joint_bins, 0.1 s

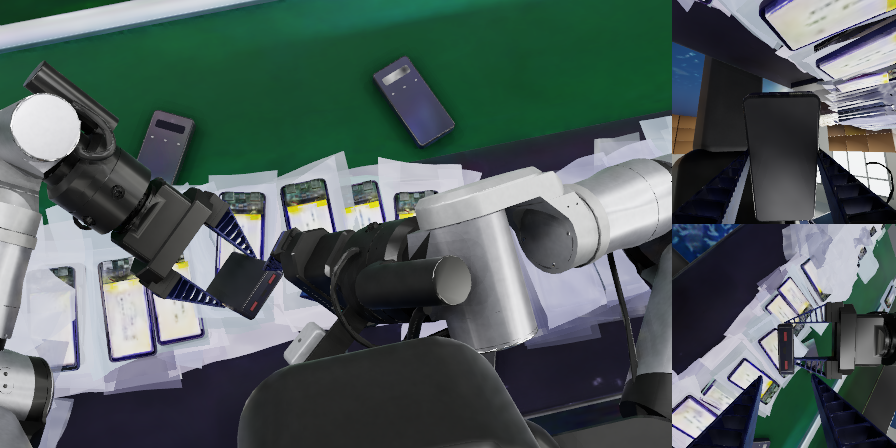R joints -63 -48 37 -144 -73 86 -130, 258 17 326, 12 55 -82, 61 61 50, 50. L joints -53 36 -28 -67 103 109 9, 290 82 224, -56 -55 -62, 71 -70 -1, 65. Camera 130 -8 1152, 21 -4 -98, -21 -98 0

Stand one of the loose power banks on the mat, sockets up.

128 129 129 128 129 128 128 123 128 128 128 128 128 128 128 59
